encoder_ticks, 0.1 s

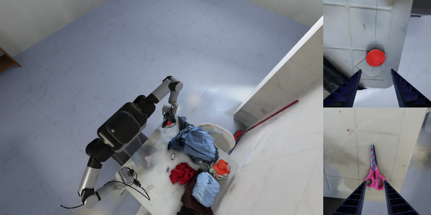R joints -43 -70 76 -130 -51 70 -19, 172 -235 64, -1 0 -100, 11 -99 0, 39. L joints -34 101 -93 -131 34 36 103, 102 399 69, -1 0 -100, -100 -9 1, 63. Camera 440 -126 1597, -29 35 -89, 77 64 0
1558,1256,2914,573,1473,2845,1831,39,1662,3198,989,561,2434,2457,3217,63

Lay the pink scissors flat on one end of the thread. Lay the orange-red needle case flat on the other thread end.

1537,1226,2894,522,1441,2867,1842,40,1644,3253,996,511,2472,2459,3247,63
